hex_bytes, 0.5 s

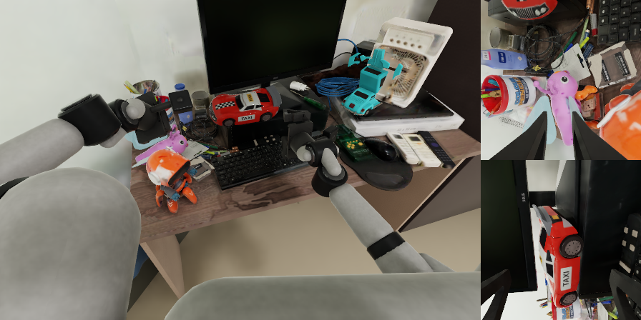R 128 429 560, -26 14 96, 4 99 -13, 89. L -193 366 483, 19 75 64, 31 57 -76, 22. Base. Camera 586, -1 71 70, 100 1 0

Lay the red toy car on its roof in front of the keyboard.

800800800800800800025800800800800800800C389338527E1
